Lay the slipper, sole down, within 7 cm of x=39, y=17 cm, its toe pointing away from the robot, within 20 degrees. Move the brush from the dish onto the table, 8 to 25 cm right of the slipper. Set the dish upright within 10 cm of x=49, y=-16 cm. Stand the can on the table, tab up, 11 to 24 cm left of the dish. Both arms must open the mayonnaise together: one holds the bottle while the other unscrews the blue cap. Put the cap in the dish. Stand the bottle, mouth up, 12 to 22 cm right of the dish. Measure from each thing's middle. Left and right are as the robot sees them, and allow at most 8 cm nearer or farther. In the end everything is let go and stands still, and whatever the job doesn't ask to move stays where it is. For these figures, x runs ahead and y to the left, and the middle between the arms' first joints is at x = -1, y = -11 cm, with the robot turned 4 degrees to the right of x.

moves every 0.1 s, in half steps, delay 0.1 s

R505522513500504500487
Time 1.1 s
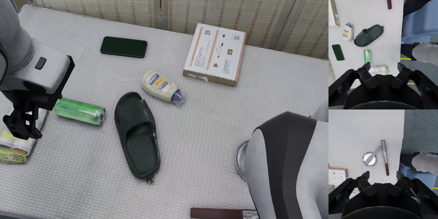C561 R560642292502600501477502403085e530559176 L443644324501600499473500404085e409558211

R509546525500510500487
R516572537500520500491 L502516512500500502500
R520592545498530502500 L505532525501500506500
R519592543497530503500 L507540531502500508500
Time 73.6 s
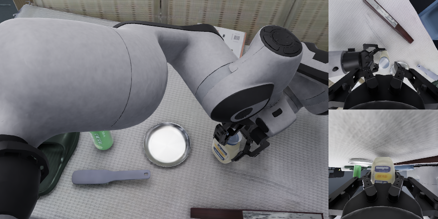C561 R541703330424540449555500417066e583600272 L544680331498600498417497444065e452565277

R508524500 L499538506
R508522500503498495490 L499530506503500495500
R508524500503498495490 L499520504503500495500
R508524500503498495490 L499512504503500495500
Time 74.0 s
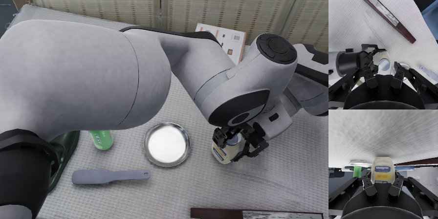C561 R541704330423540449555500417066e584601272 L544684331498600498417497444065e454567279

R508522498503498495490 L499508504505500495500
R508518498503498495490 L499506504505500495500
R510516498503498495490 L497506505505500495500
R510514498503498495490 L495506503
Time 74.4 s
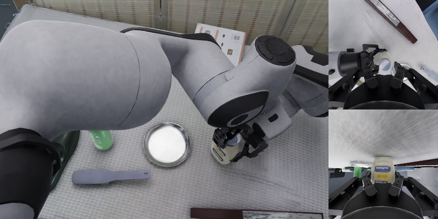C561 R541705330423540450555500416066e584601272 L544685331499600499417498444065e454567279

R510514498503496495490 L494502501502500500460
R508512498503496495490 L496498499502502500460
R506510499 L500494498502502500460
R506510499 L500492498500502500460
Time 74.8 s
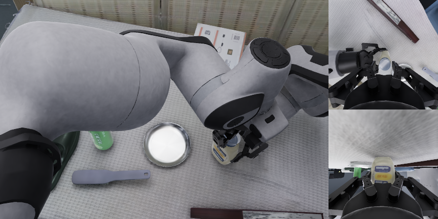C561 R542706330424541449555500417066e583601273 L544687332500600500417499444047e454567279

R505508497 L502494500500502500460
R503508497 L502494500500500500460
R503508497 L502494500500482500460
R503508497 L502494500500462500460
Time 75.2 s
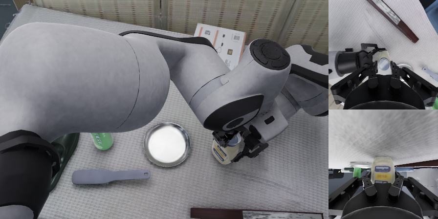C561 R542706330424541449556500417066e583601273 L543686332500600500417500444041e454567278

R503508497 L502494500500424500490
R503508497 L502494500500396500490
R503508497 L502494500498376498490
R503508497 L502494500497368497490
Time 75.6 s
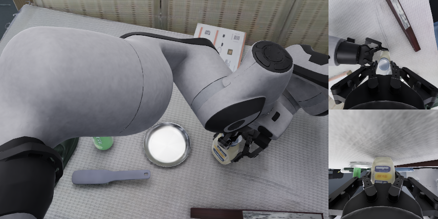C561 R542706330425542449556500417066e583601273 L544687332499600501442500419041e455567277

R505508497 L502494500497364497490
R505508497 L502494498497364497490
R505508497 L502494498497362497490
R505508497 L502494498497362497490
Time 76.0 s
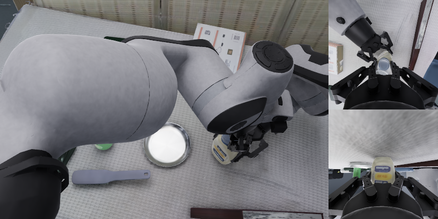C561 R542706330425542449556500417066e583601273 L544686332499600502505502400041e456566275

R505508497 L502494498495362497490
R505506497 L501498496495364497490
R503506497 L501502496495364497490
R503506497 L501504494496362499490
